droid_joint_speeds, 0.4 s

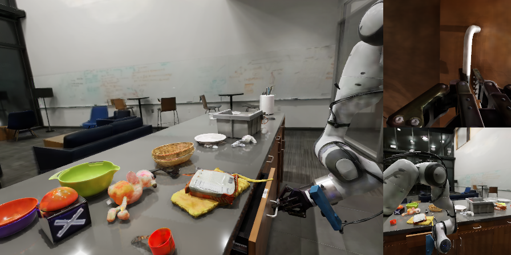R joints -32 37 14 -140 112 130 -84, 475 30 -101, 58 63 -52, 42 32 85, 9. Camera -17 562 377, 90 -37 -21, -39 -92 -6

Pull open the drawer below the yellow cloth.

[-0.05, -0.21, -0.13, -0.21, -0.23, 0.15, 0.13, 1.00]
